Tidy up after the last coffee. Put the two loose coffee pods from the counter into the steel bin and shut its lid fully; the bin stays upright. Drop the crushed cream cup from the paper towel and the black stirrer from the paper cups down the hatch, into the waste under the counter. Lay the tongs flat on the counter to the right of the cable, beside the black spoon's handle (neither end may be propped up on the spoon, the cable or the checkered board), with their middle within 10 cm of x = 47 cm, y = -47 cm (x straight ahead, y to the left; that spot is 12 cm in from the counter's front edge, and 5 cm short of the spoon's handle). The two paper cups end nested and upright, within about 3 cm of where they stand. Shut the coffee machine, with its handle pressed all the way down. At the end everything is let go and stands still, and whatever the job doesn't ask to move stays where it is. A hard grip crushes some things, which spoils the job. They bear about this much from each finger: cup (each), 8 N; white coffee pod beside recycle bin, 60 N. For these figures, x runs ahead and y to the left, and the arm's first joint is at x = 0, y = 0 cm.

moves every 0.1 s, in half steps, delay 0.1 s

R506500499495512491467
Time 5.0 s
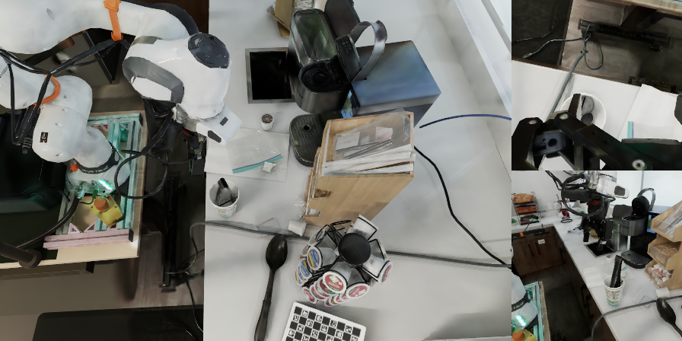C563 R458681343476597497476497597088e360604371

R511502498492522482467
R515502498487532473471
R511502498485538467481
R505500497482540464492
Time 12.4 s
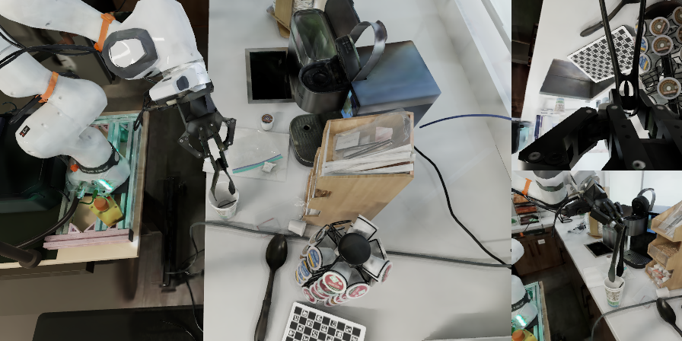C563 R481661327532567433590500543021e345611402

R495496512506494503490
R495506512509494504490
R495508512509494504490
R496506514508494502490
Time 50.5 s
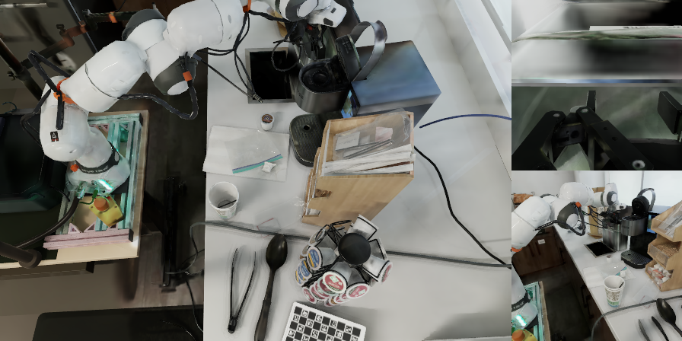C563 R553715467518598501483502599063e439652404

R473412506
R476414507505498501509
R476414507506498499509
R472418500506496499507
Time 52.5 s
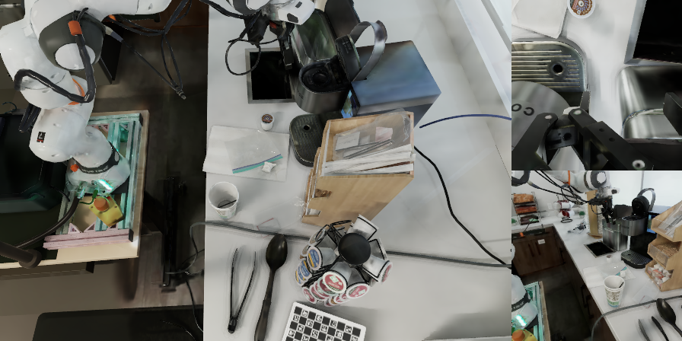C563 R522690433518598498485505599072e403611383

R437566444500494496500
R445576453501494495500
R451582459502494496500
R458588467504494495500
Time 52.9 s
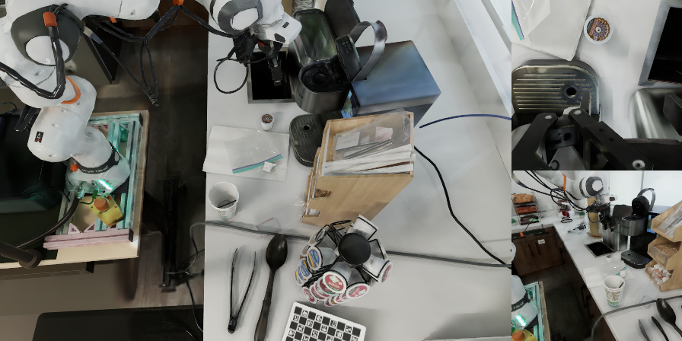C563 R515700425518598497485506599072e396608383

R465588472504494495500
R470586476504492495500
R473576481504492495500
R479560484502492496500
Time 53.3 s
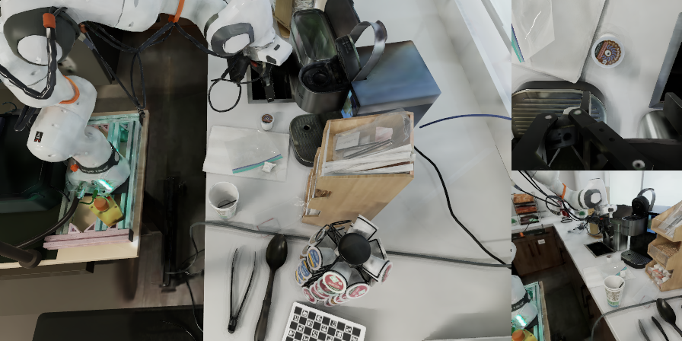C563 R510712420518598497485506599072e394607382

R484548488502494496500
R489540493501492495500
R493534495501492495500
R495532496501492495500
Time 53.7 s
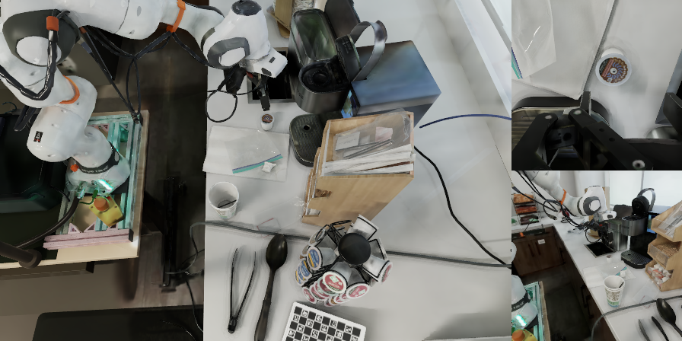C563 R507719417517598498486505599072e394607382

R499526498501492495500
R501524497501492495500
R502524499501492495500
R502526499501492495500
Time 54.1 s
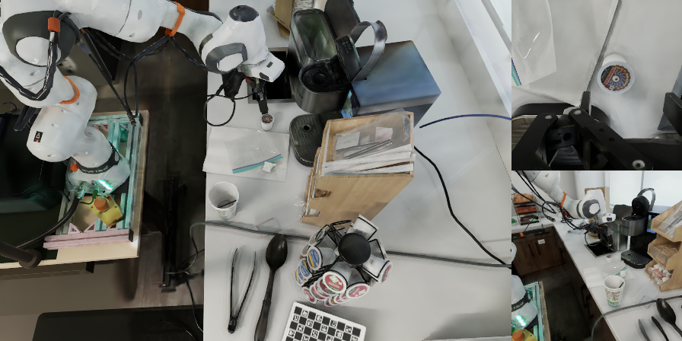C563 R506722416518598498486505599072e394607382

R502526499501492495500
R503522501501492495500
R504518502500492496500
R505514504500492496500
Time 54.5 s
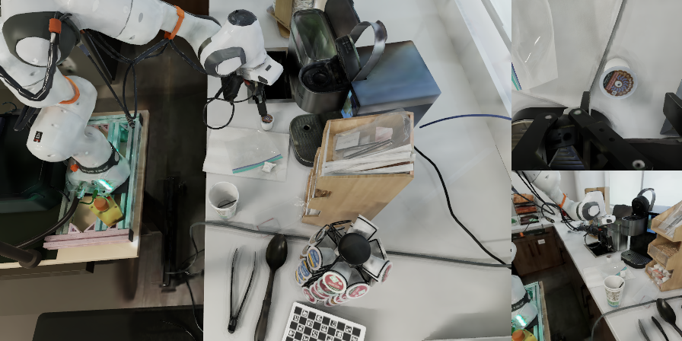C563 R505724416518598498485505599072e394607381

R507510505502494496500
R507510508502494496500
R507510508502494496500
R504510507502494496500
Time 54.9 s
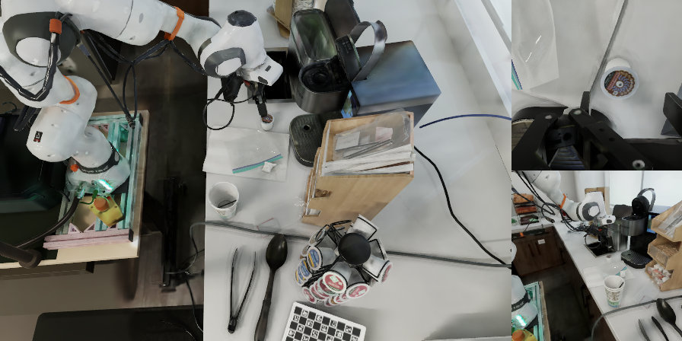C563 R506725415519598498485505599072e395607381

R503508505
R502504503
hold
hold
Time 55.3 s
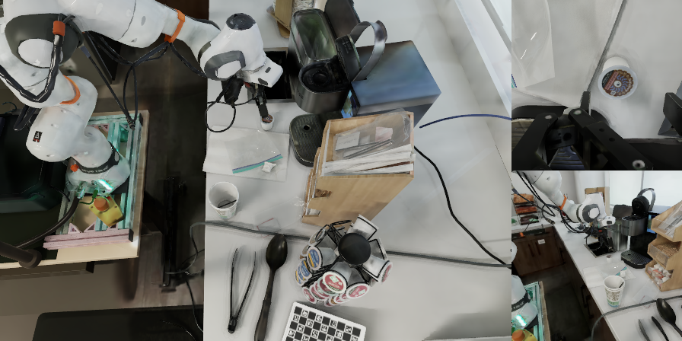C563 R506726416520598499483504598072e395607381

hold
hold
hold
R506522499
R511546498
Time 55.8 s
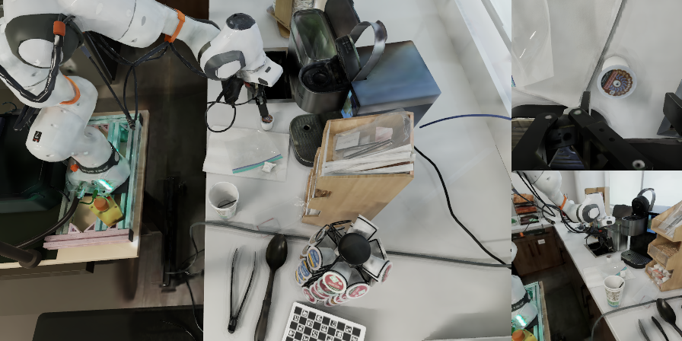C563 R506726416520598499482504598072e396608381

R515570498
R518586499
R520584498
R520576498501506502500
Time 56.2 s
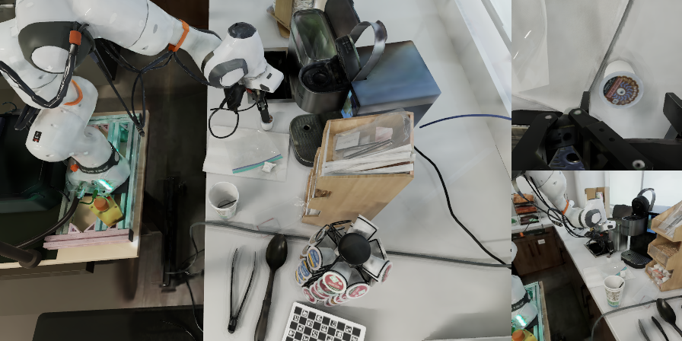C563 R508734416521598499480505598072e401610380

R519558501501506502500
R518542503500506500500
R517524506
R514510508
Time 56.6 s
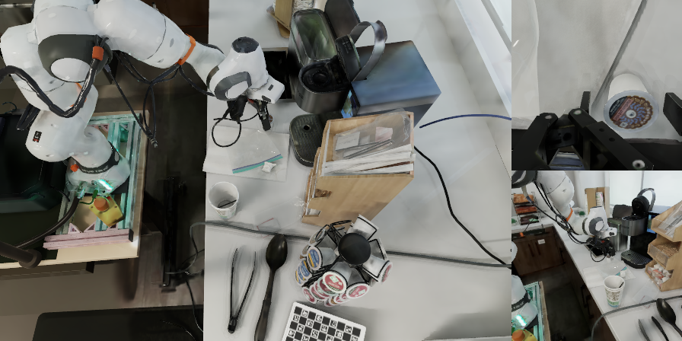C563 R509743415520598499480505598072e408613378

R512504509
R511500507
R510500506500506500460
R509502504500506500460
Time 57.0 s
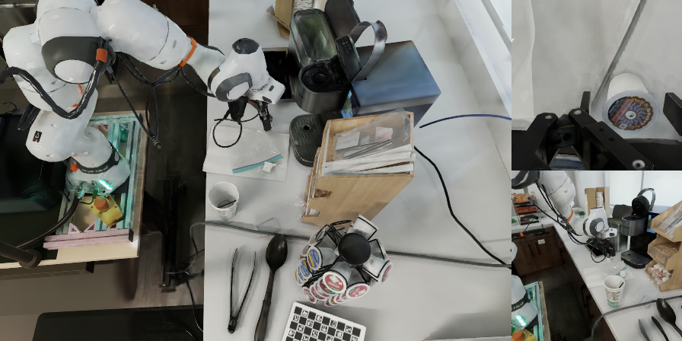C563 R509744415520598500480505598070e409613378

R507502505498504501460
R505502504498504501460
R501502502498502501460
R499504498499500503460
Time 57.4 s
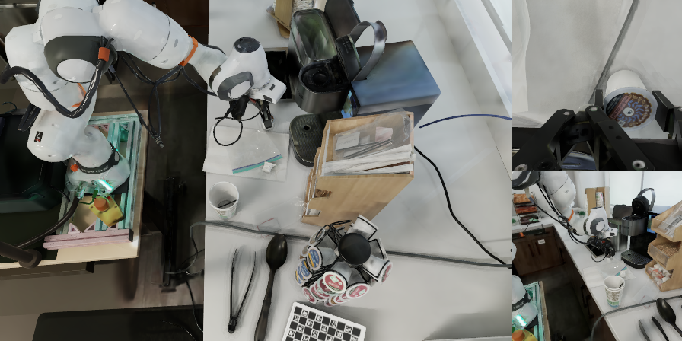C563 R511744416521598499482505598050e410614379

R495504496499500503460
R495504496
R495504496
R495504496
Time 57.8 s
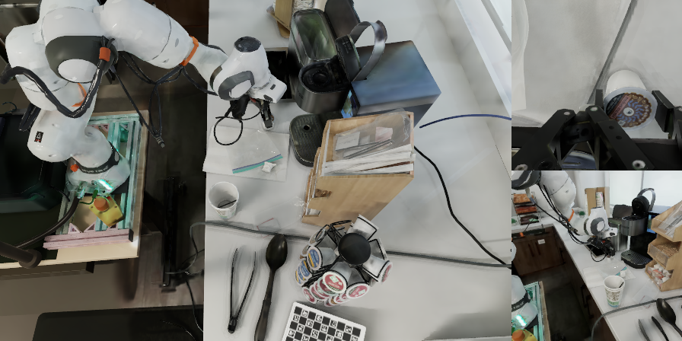C563 R511744416521598499483505598050e410614379

R496502498
R492480498
R486456499
R481432499
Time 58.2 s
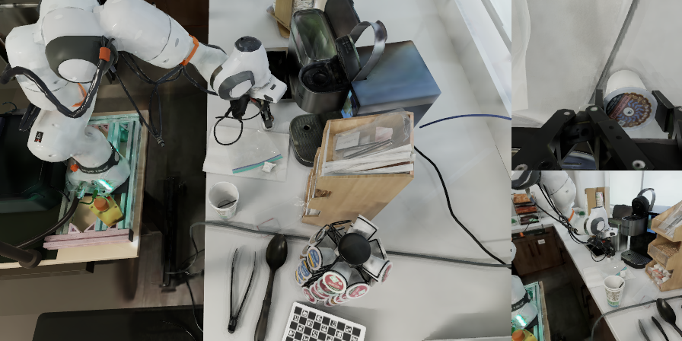C563 R511744416520598498483505598050e409614379

R478408501
R479396500
R477394500
R480420498
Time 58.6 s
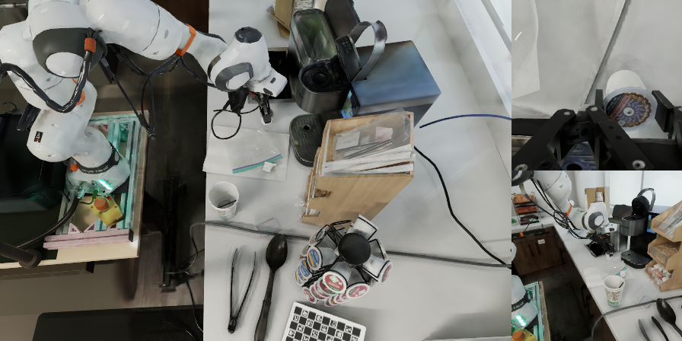C563 R509735416518598499484505599050e405611380

R482446497
R485470495
R485484495
R486486496
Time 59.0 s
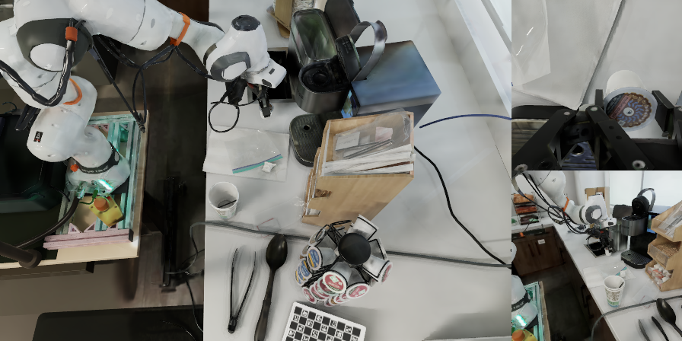C563 R509729416519598498484505599050e399609381

R486486496
R489484497
R494486497
R496490498
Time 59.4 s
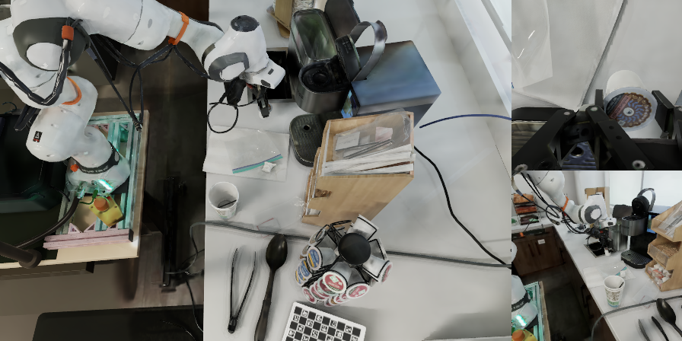C563 R507728416519598499483505598050e398608381

R500496500
hold
R504504502
R505504504
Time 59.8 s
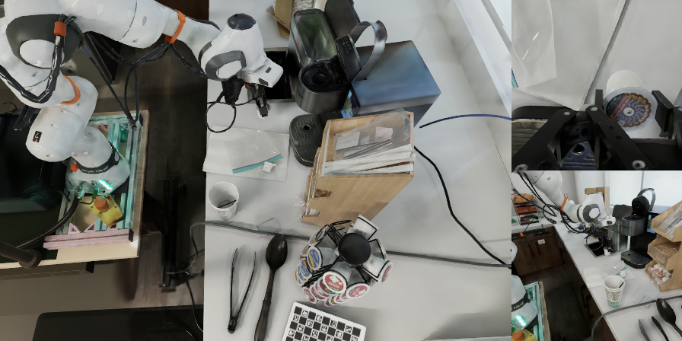C563 R506727416520598498483505598050e396608381

R504504502
R504502502
R504502502
R504502502
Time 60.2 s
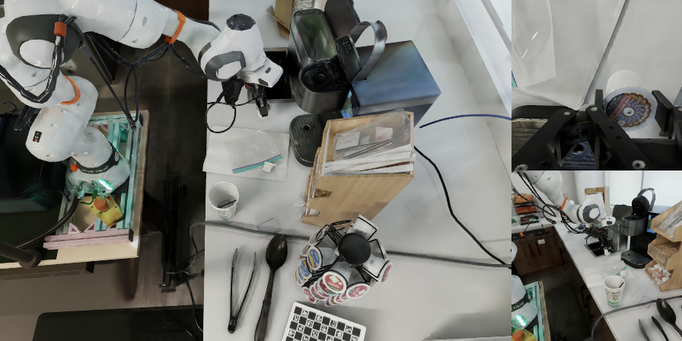C563 R506727416520598499482505598050e396608381

R504502502
R504502502
R504502502
R504502502
R504502502
R504502502
R504502502
R504500502
R503500501
R503498501
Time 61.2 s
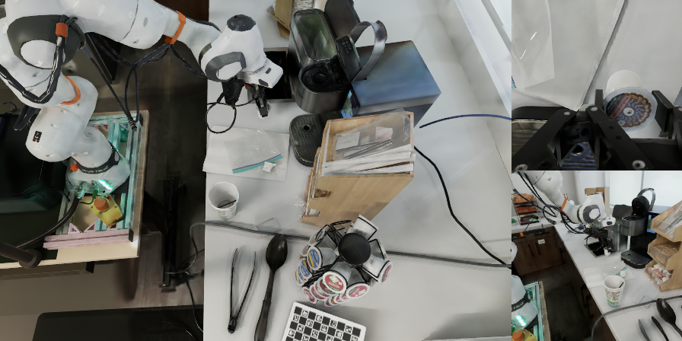C563 R507727416520598499482505598050e396608381

hold
hold
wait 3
R504474507
R509448516
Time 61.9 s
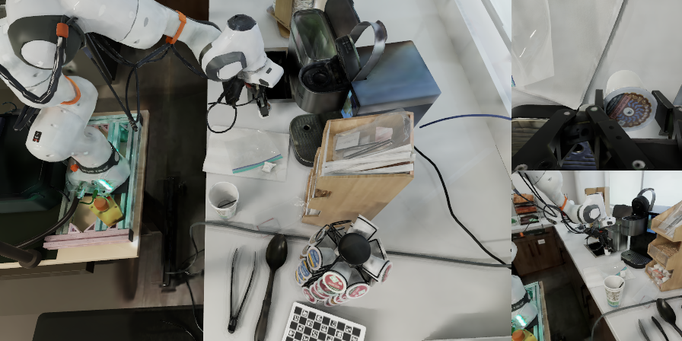C563 R507727416520598499483505598050e396608381

R514424524502500499490
R512408528
R507400528
R503398529499498498490
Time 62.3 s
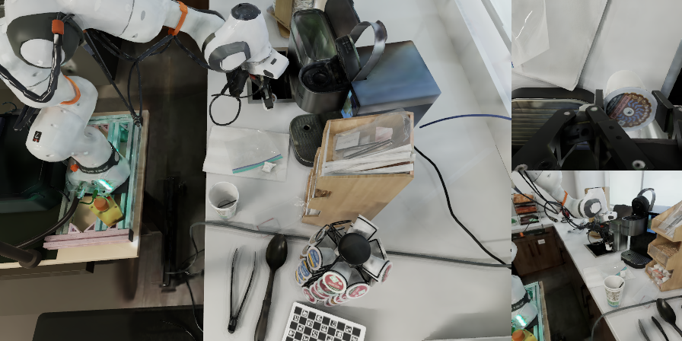C563 R511718420521598501483503599050e395607381

R501398530
R500400528
R503402529500498500490
R505404532
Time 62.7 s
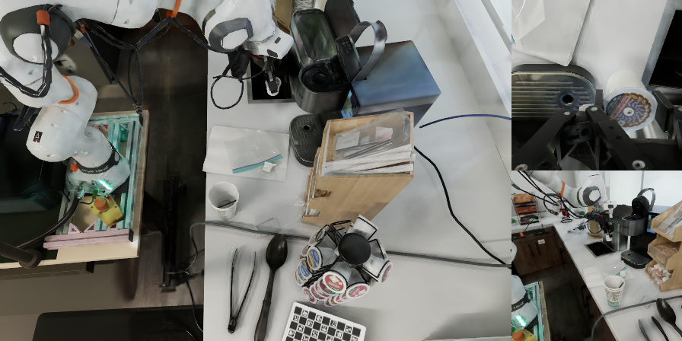C563 R514704424523597502483502599050e392607383

R510410538
R513416543
R521424552501498502490
R529434562
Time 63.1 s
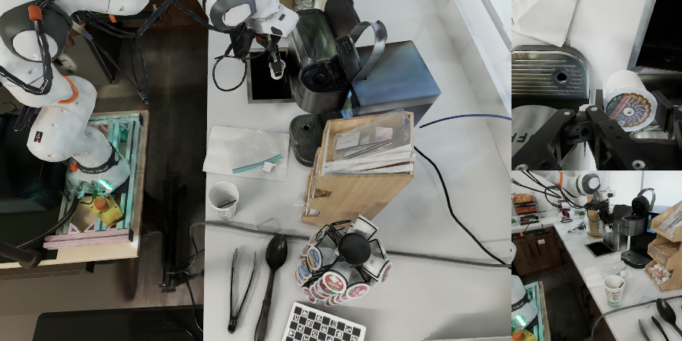C563 R516691430524597503482502598050e392607383

R538450570
R545462573501504502490
R554474577
R558484577
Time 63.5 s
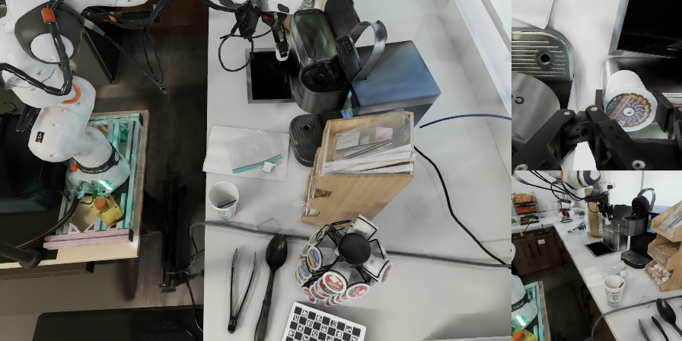C563 R520682440525597505481499598050e397608384

R560492581
R561496582
R562500584497504499490
R564500583
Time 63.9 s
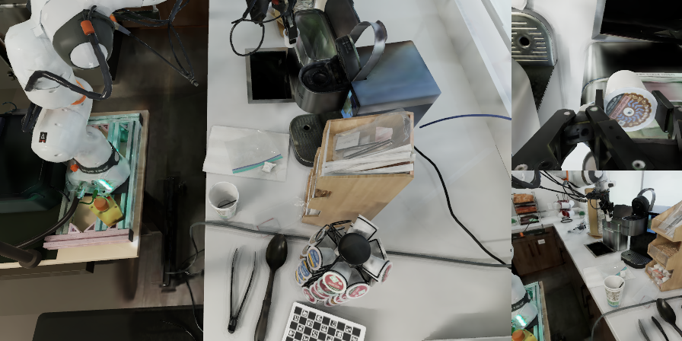C563 R527680452525597506481499598050e408614386

R564500583
R563498581
R566502582
R568508581
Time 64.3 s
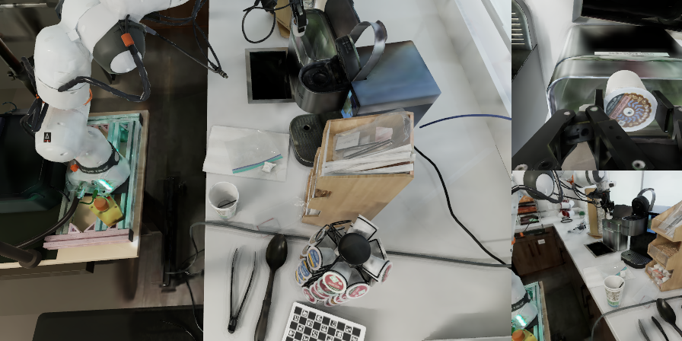C563 R535680464525597506480499598050e420623392

R565528573497506502490
R563548565498506504490
R557570546496506505490
R549582529497506506490
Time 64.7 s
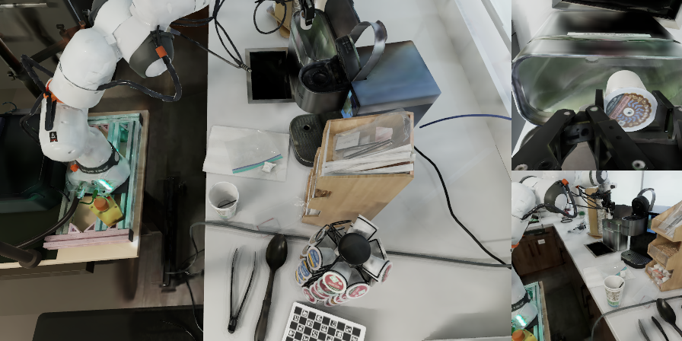C563 R541684475523597506480498598050e430636402

R541590515494504506490
R534588506494502506490
R529586502493502504490
R526584501494500501490
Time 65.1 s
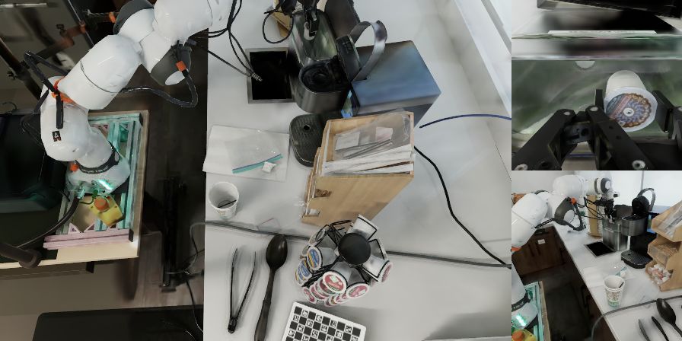C563 R546699478517598506482497598050e436650408

R523584500493500500490
R524586502494500497490e510546517
R527580503494500494490
R525572504494498494490
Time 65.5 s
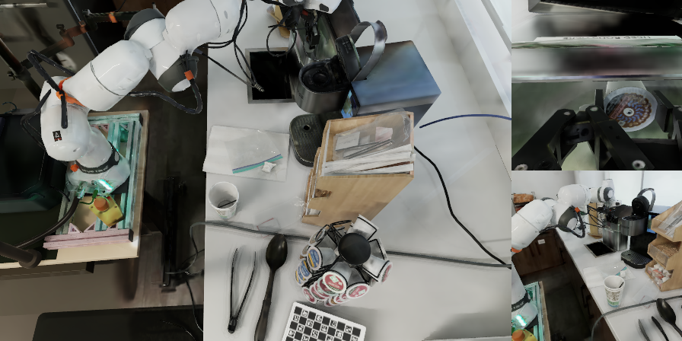C563 R548713478514599505483497599050e439658410

R519558505496498493490
R517546506496498493490e502522511
R515534505496498493490e502518511
R511530503495498496490
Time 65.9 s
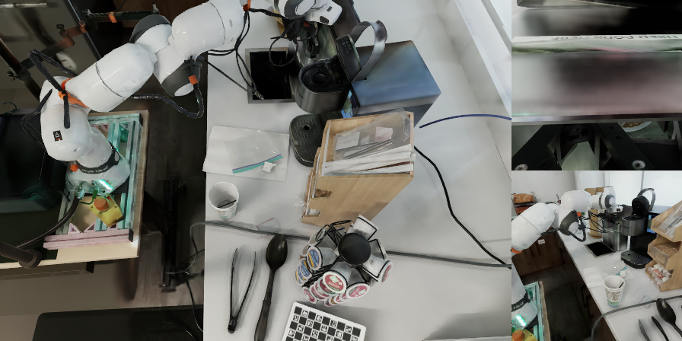C563 R551723478515599505483497599050e440663411

R508524502495498496490
R510516501495498496490e499510510
R511514503496498493490
R510512506497498495490e499510510
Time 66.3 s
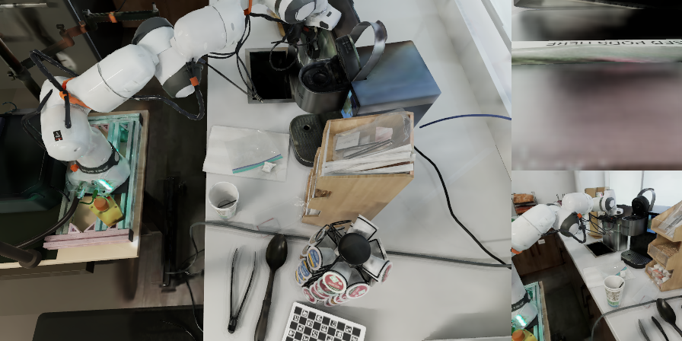C563 R551727478515599504483498599050e440665411

R507514508497498495490
R506518506
R507512505
R507508505
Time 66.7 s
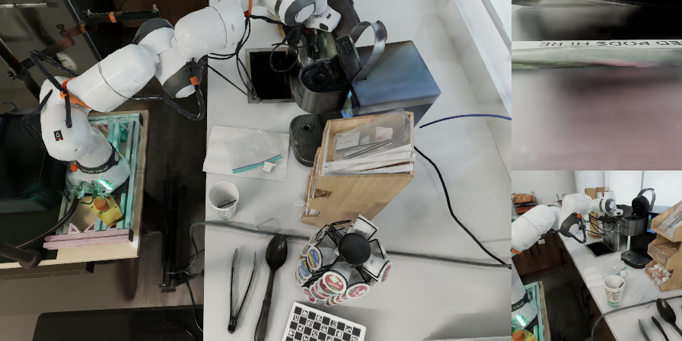C563 R552729478515599504483498599050e440665412

R506502503
R507498505
R507496505
R506498503497498495514
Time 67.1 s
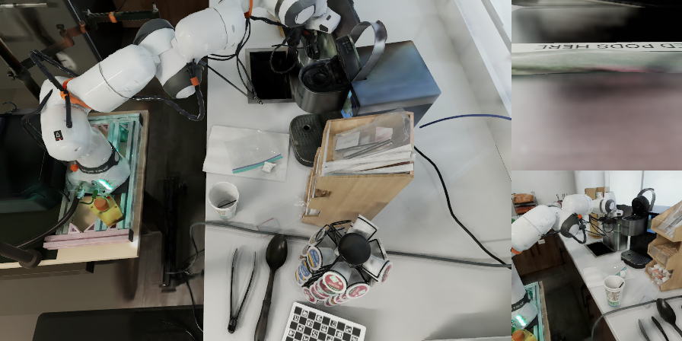C563 R552730478515599504483498599050e441666412

R505498504498498497513
R504500502499500498513
R503500501499500498506
hold
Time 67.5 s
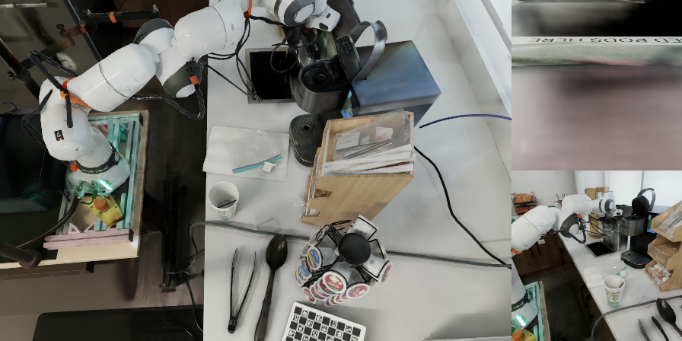C563 R553729479517599503482500598063e440667413

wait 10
R494474497
R489446497
R484418496500500500460
R477398492499500503460
